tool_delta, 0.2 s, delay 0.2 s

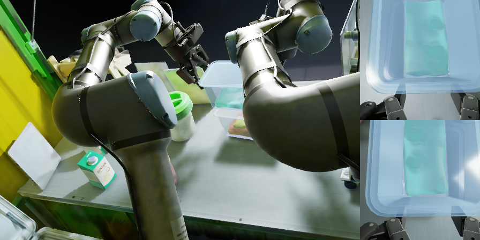R 62 651 904, -36 91 18, 45 0 89, 61. L -125 644 997, 37 91 -18, -44 0 -90, 60. Camera 866, -20 60 77, 95 32 0

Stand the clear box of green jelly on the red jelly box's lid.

R499504498499500503499 L507488503498501504499
